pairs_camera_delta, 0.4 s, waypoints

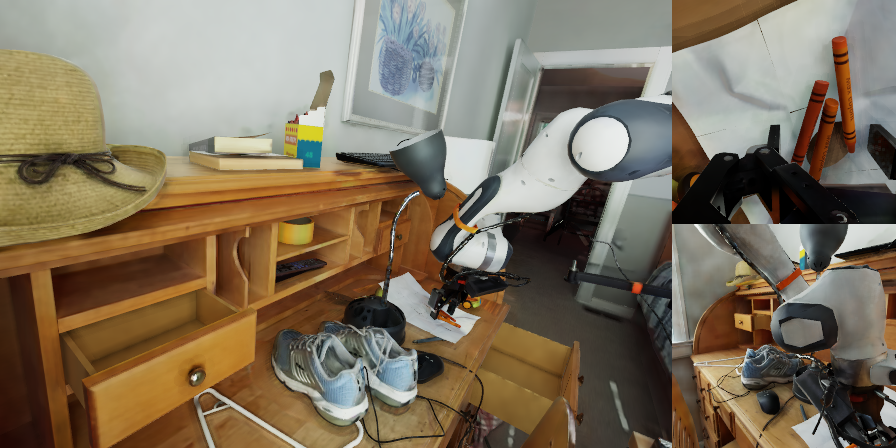R 319 271 979, -20 89 41, -86 4 -50, 67. Camera 669, 11 -96 -27

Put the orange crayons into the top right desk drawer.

position x=+0 y=-1 z=-2 rotation rx=-0.2 ry=+0.0 rz=-0.3 grip=-40
